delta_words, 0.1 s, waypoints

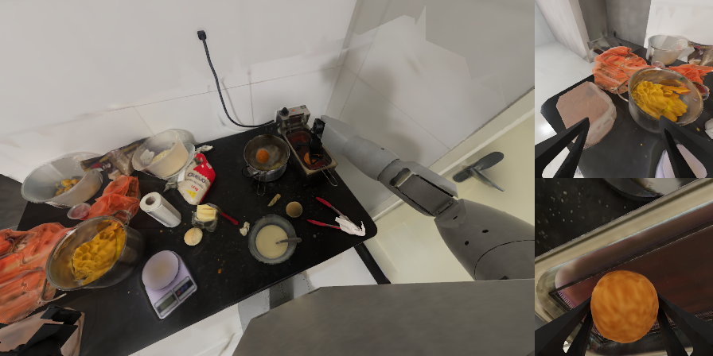R 241 717 592, 0 100 -2, 2 2 100, 73. L -558 548 -82, -82 42 38, 42 0 91, 89. Base. Head -20 58. Camera 834, 0 84 54, 100 0 0

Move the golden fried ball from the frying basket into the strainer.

R up 60 away 10 tipaway 2 cw 1 close 3 L right 0 tipaway 0 B500500500 E500500
